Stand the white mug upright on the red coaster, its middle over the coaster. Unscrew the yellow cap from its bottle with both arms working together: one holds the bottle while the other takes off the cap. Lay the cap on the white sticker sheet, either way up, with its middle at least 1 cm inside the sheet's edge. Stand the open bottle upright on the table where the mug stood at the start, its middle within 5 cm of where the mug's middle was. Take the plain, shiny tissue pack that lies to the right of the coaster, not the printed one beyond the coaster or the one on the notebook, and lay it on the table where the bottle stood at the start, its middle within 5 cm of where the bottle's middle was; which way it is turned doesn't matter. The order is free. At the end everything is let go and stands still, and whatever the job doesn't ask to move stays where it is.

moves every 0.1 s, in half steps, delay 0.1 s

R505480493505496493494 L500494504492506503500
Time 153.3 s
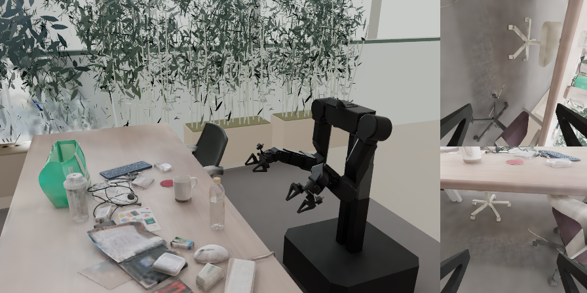C520 R541715761413535466463499593099e644727815 L585719657428564473440423477099e666727704

R511460489509494488494 L502488512485512505500
R505408481515488484481 L509484525474520507500
R504384478520480476486 L514474531463526511500e582514483
R481372488522476476485 L519470533458528514500e598512463
R467388502528476472494 L524464527449530514500
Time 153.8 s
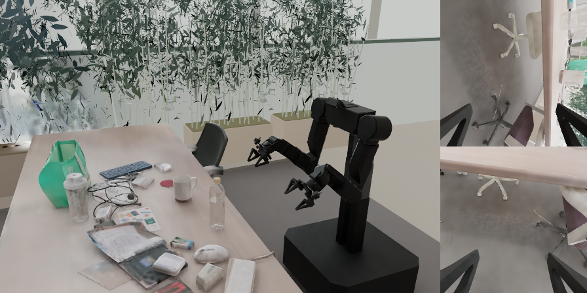C520 R544704758429561464452497588076e626721816 L584714662419552472445416502099e674728704

R452416518532478467492 L520462538453534516500
R441442541549476468500 L519468540456532513500
R433458551551480462494e349212610 L518468535454532514500e581490435
R425456543542482465500 L516466536454534514500e576484427
R431464533535484465495 L518470537451534511500
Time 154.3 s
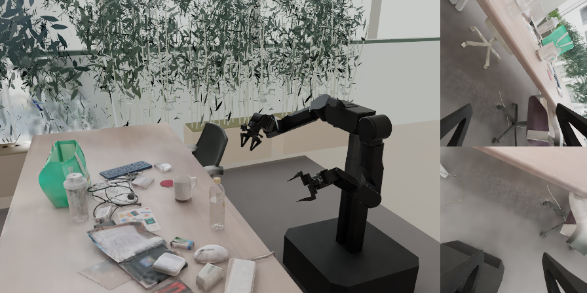C520 R535684760464588469430496571065e579670843 L586704670406527479466421551099e694728693

R432472538533490466500e456324485 L515468538454532512500
R440474537526496478500 L517470539453532511500
R449480536518502486500 L518470535452532513500
R477500519509502488500e495446490 L518470537452532513500
R486504514507504498500 L517472534453532511500
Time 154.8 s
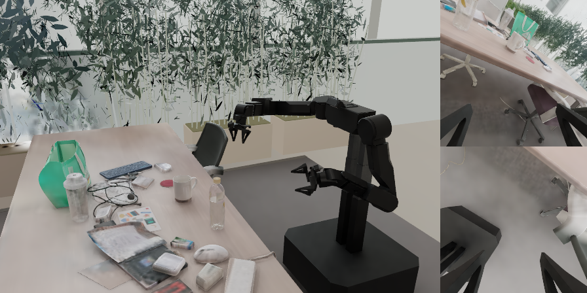C520 R526678765489598484422501562061e571637841 L588694678400508499495448585099e705722675

R494496504 L515472538453532511500
L512468535452530513500
Re503462499 L510468534456530513500
Re503454497 L508462529457528516500
R495494513 L507472520468520511500
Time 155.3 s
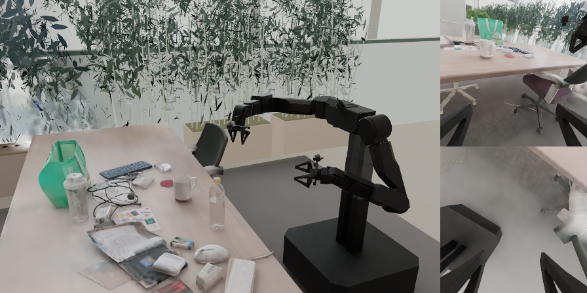C520 R525679764490598486421501562061e570632840 L591688687403501523523486596099e708714658

R498498506 L505480515478514506500
L504488512488508504500
Re501474496 L502490505495504502500
Re501474496 L502494505
R498496506 L502494505
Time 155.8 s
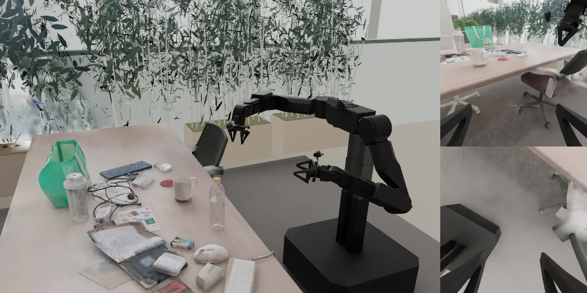C520 R525679765490599487422500562061e570628840 L591685689405500530530498595099e707710651

L502494505
L502494505
L503494503
L501494503
hold
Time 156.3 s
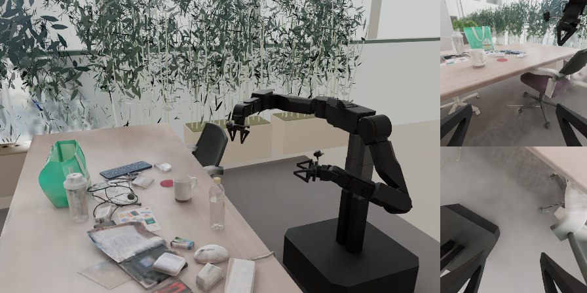C520 R524678766489598486422500563061e571626840 L592685689405500531531499595099e707710651

hold
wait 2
B504502499
B509505499
B513507500
B517509500
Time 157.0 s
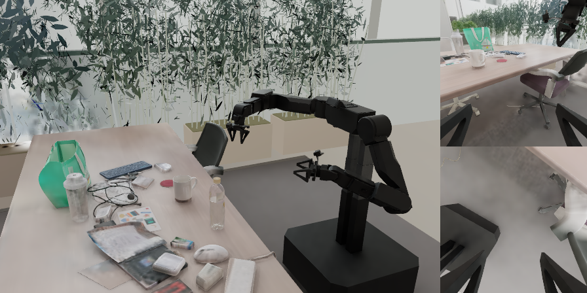C520 R524679765489599487422500563061e570626839 L591684689405499532532499595099e706710650

B518509500
B518510500
B518510500
B518510500
B518510500
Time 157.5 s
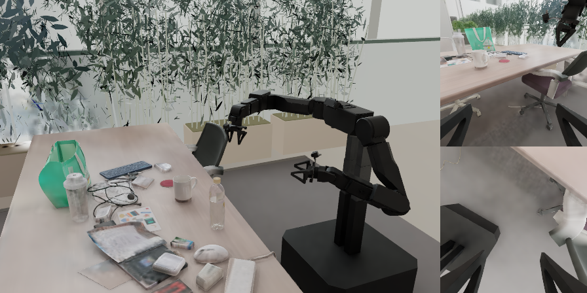C520 R520679761489598487422500563061e566626835 L587684685405499532532499595099e702710646

B518509500
B518509500
B518509500
B518510500
B518510500
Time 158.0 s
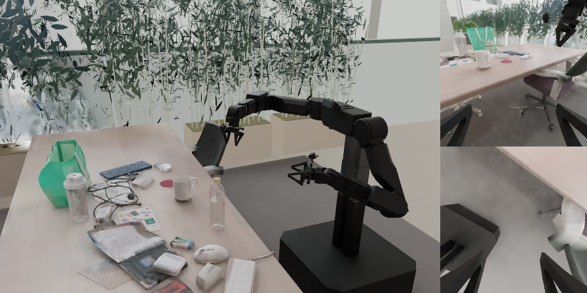C520 R516679757489598487422500563061e562626831 L583684681405499532532499595099e698709642

B519510500
B519510500
B519510500
B518510500
B518510500
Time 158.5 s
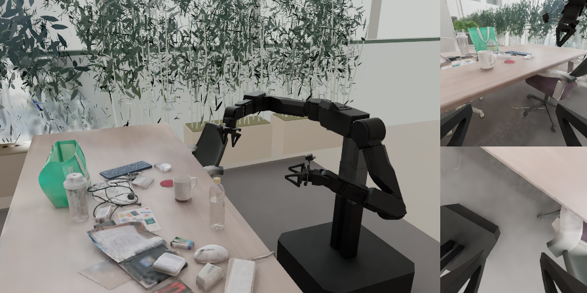C520 R512679752489598487422500563061e558626826 L579684676405499532532499595099e694709637

B518510500
B518509500
B518509500
B518509500
B518510500
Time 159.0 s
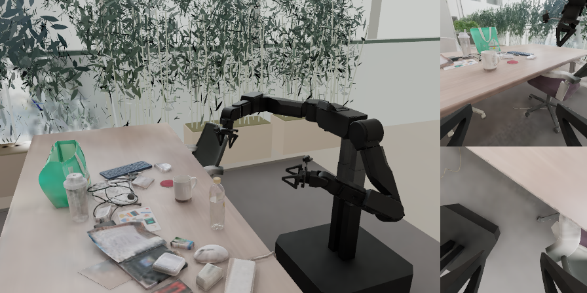C520 R508679748489598486422500563061e554626822 L575684671405500532532499595099e690709632

B518510500
B518510500
B518510500
B518510500
B518510500
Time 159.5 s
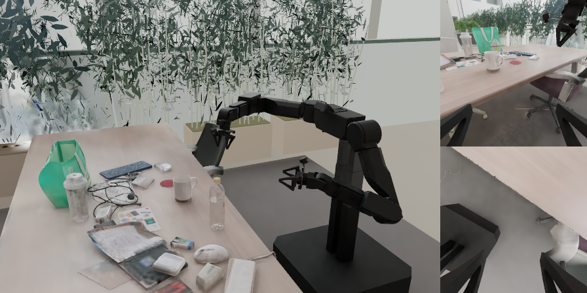C520 R504679743489598486422500563061e550626817 L571684667405500532532499595099e686709628

B518510500
B518510500
B518510500
B519509500
B519509500
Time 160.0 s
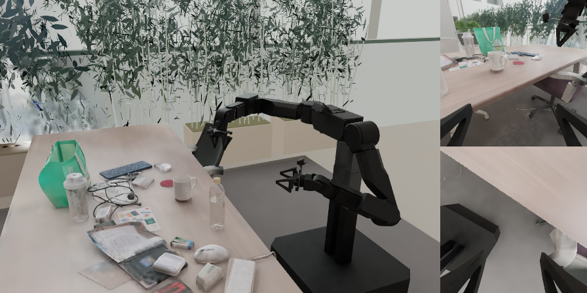C520 R500679739489598486422500563061e546626813 L567684662405500532532499595099e682709623

B519509500
B518510500
B518510500
B518510500
B518510500
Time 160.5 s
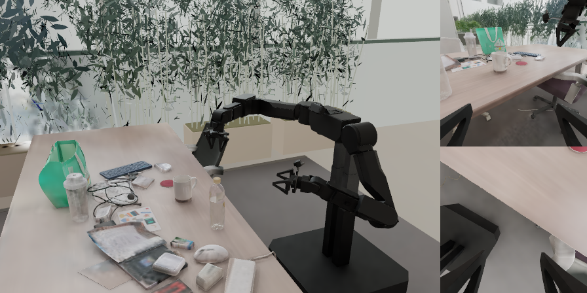C520 R495679734489598486422500563061e542626808 L563684658405500532532499595099e678709619

B518510500
B518510500
B518510500
B518510500
B518509500
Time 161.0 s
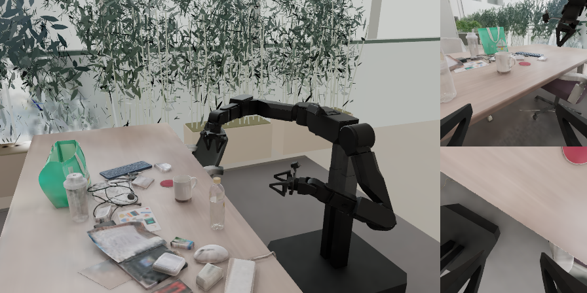C520 R491679730489598486422500563061e538626804 L559684653405500532532499595099e674709614

B518509500
B518509500
B518510500
B519510500
B519510500
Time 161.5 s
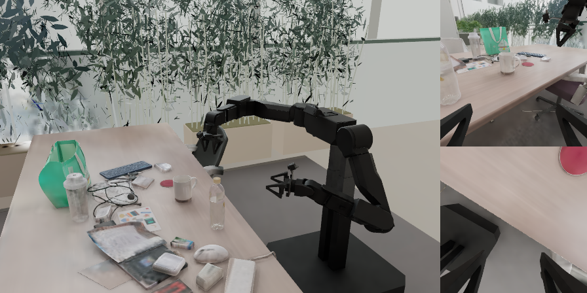C520 R487679725489598486422500563061e534626799 L555684649405500532532499595099e670709610

B519510500
B518510500
B518510500
B518510500
B518510500
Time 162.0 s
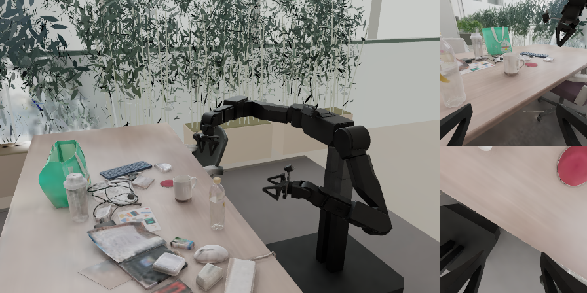C520 R483679721489598486422500563061e530626795 L550684644405500532532499595099e666709605

B518509500
B518509500
B518509500
B518510500
B518510500
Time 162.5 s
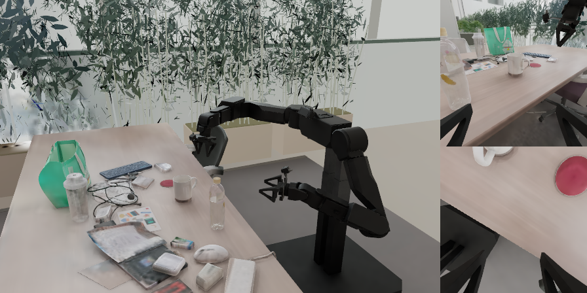C520 R479679716489598486422500563061e525626790 L546684640405500532532499595099e661709601

B518510500
B518510500
B518510500
B518510500
B519510500
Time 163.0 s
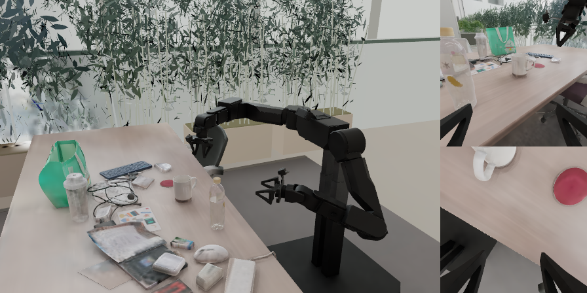C520 R475679712489598486422500563061e521626786 L542684635405500532532499595099e657709596

B519510500
B519510500
B518510500
B518509500
B518509500
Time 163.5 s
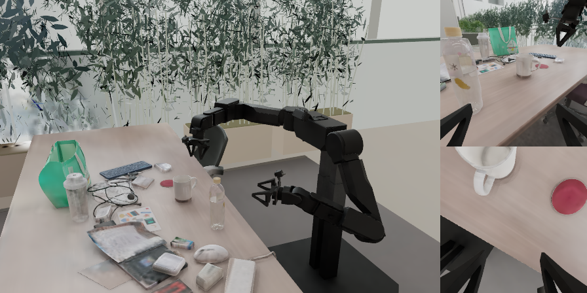C520 R471679707489598486422500563061e517626781 L538684631405500532532499595099e653709592

B518509500
B518510500
B518510500
B518510500
B518510500
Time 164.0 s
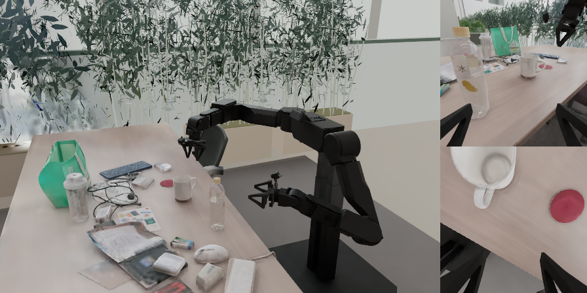C520 R467679703489598486422500563061e513626777 L534684626405500532532499595099e649709587

B518510500
B518510500
B518510500
B518509500
B518509500
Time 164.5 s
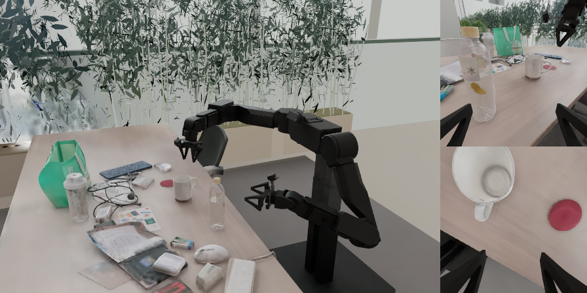C520 R463679698489598486422500563061e509626772 L530684622405500532532499595099e645709583

B518509500
B518510500
B518510500
B519510500
B519510500
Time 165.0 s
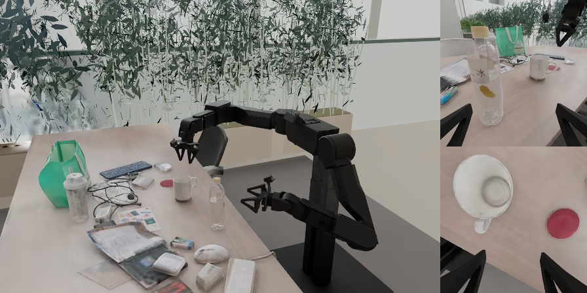C520 R459679694489598486422500563061e505626768 L526684617405500532532499595099e641709579

B519510500
B518510500
B518510500
B518510500
B518509500
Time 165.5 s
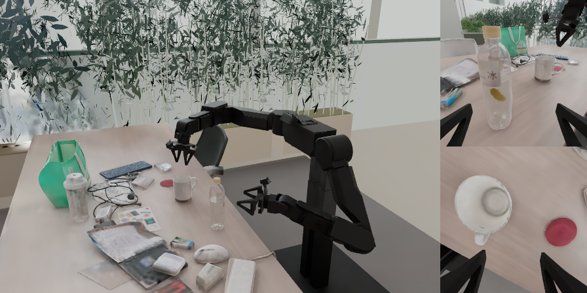C520 R455679689489598486422500563061e501626763 L522684613405500532532499595099e637709574

B518509500
B518509500
B518510500
B514508500
B509506500
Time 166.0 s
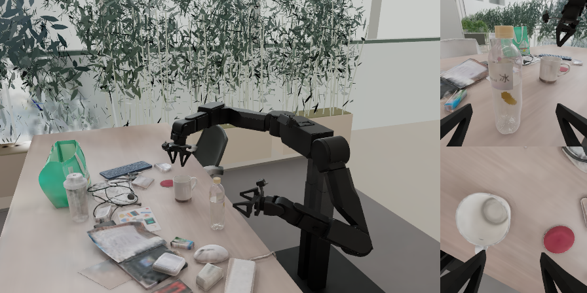C520 R451679685489598486422500563061e497626759 L518684608405500532532499595099e633709570

B505503500
hold
hold
hold
R499514491500500500493 L481504503
R500530485500500500493 L461506506
